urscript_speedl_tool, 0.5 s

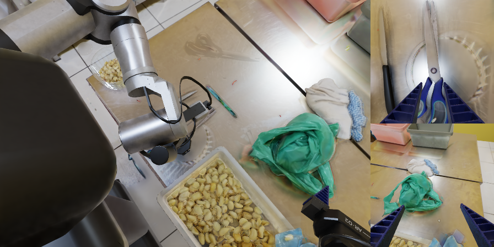R 322 529 18, 51 57 64, 79 -1 -62, 103. L -10 761 227, 19 95 26, 59 10 -80, 40. Camera 785, 1 94 33, 100 -1 0

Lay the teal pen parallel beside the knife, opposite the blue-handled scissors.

speedl(in_tool([0.000, 0.000, 0.000, 0.00, 0.00, 0.00]), a=5) # right
rq_move(0) # right
speedl(in_tool([0.110, -0.023, -0.052, -0.20, 0.02, 0.54]), a=5) # left
rq_move(187) # left
